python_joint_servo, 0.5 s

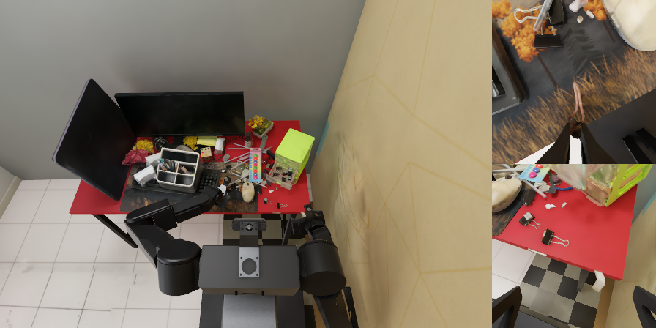R joints 21 18 -6 -121 -22 14 49, 310 -229 115, 74 26 -62, 33 -94 0, 99. L joints 44 -38 -76 103 57 32 -64, 404 141 71, 24 -15 -96, -51 -86 1, 9. Camera -183 -16 1323, 54 3 -84, 1 -100 -3
right.servo_j([0.366, 0.321, -0.097, -2.117, -0.382, 0.251, 0.851])
right.gripper.move(0.099)
left.servo_j([0.760, -0.668, -1.321, 1.795, 0.996, 0.551, -1.121])
left.gripper.move(0.009)

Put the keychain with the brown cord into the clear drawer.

right.gripper.move(0.098)
left.servo_j([0.860, -0.571, -1.318, 1.806, 0.988, 0.571, -1.207])
left.gripper.move(0.002)
